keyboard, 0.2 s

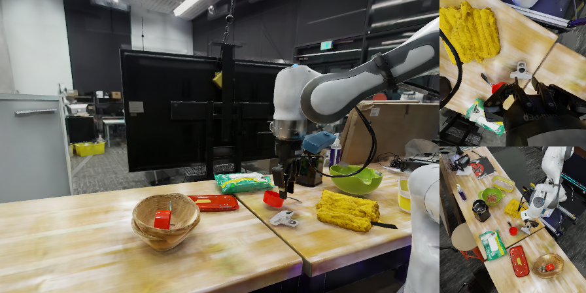R 199 249 615, 5 100 6, -68 8 -73, 42. Camera 352, 0 19 98, 100 -1 0

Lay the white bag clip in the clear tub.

> d3 r1 k1 j1
